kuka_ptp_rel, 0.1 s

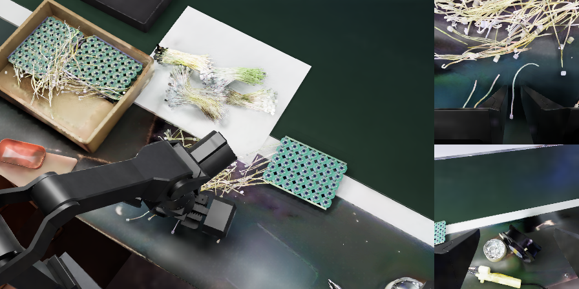R joints 0 69 73 -43 1 0, 354 -232 284, 78 -1 -63, -1 -100 1, 86. L joints -8 90 47 -43 -3 -30, 255 199 14, 8 3 -100, 37 -93 0, 15. Camera 76 -55 975, 30 28 -91, 69 -73 0

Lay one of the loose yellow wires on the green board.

R: GRIP(86.0)
L: PTP_REL {A1 -0.02, A2 0.05, A3 -0.15, A4 0.21, A5 0.01, A6 -0.05}
L: GRIP(14.5)
